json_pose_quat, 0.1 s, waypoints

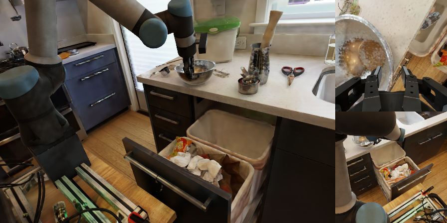R 554 -241 79, 33 16 -93, -84 -40 -37, 36. Camera -103 -733 382, 60 62 -51, 65 -75 -13
{"arm": {"position": [0.554, -0.241, 0.079], "rotation": [0.158, -0.832, 0.523, -0.098], "gripper": 0.036}}

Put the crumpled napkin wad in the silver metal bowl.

{"arm": {"position": [0.543, -0.251, 0.099], "rotation": [0.142, -0.858, 0.484, -0.099], "gripper": 0.077}}
